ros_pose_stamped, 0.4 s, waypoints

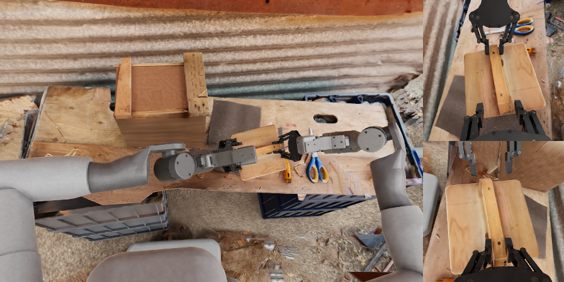R 417 -315 144, 20 71 -68, 92 10 38, 20. L 394 -196 155, 33 -75 -57, -93 -16 -33, 48. Camera 118 -10 889, 39 -13 -91, -6 -99 12
right_pose: {position: {x: 0.4172, y: -0.3148, z: 0.1438}, orientation: {x: -0.557, y: -0.728, z: -0.373, w: 0.146}}
right_gripper: {position: 0.0203}
left_pose: {position: {x: 0.3939, y: -0.1956, z: 0.1550}, orientation: {x: 0.626, y: -0.628, z: 0.431, w: 0.167}}
left_gripper: {position: 0.0479}

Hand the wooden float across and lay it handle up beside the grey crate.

right_pose: {position: {x: 0.4172, y: -0.3148, z: 0.1438}, orientation: {x: -0.556, y: -0.728, z: -0.374, w: 0.145}}
right_gripper: {position: 0.0001}
left_pose: {position: {x: 0.3981, y: -0.2200, z: 0.1312}, orientation: {x: 0.643, y: -0.612, z: 0.426, w: 0.179}}
left_gripper: {position: 0.0426}
